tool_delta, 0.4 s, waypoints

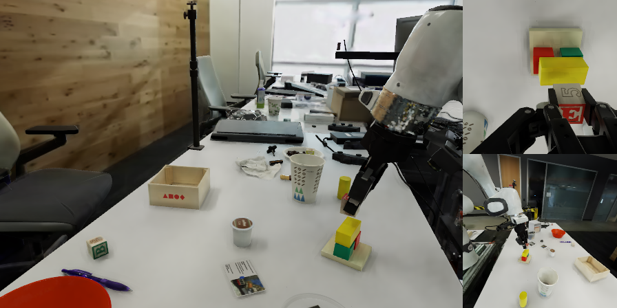R 233 285 519, -22 96 16, -59 0 -81, 29. Camera 400, 0 34 94, 100 -1 0

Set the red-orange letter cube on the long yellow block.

R505500502501499501471
